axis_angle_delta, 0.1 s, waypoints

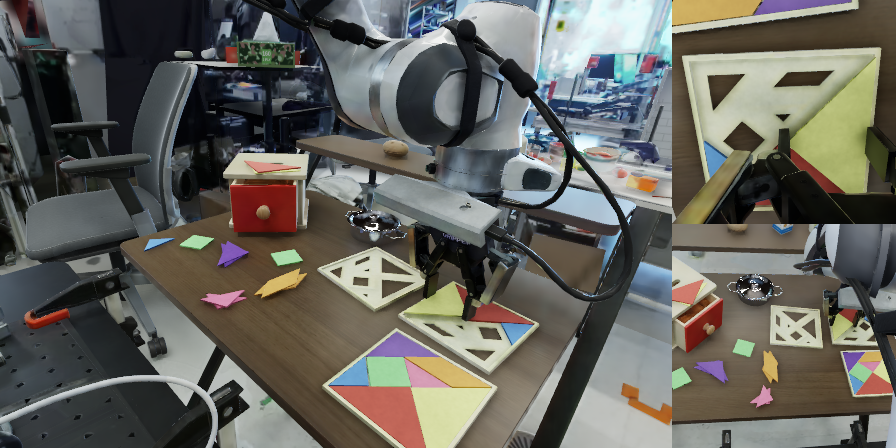R 666 -156 16, 0 -1 -100, 7 100 -1, 58. Camera 249 -348 318, 65 64 -41, 71 -70 4

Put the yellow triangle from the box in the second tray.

position: -0.1 0.0 0.0; rotation: 0.33 0.16 -0.93 0.1; gripper: 6.6
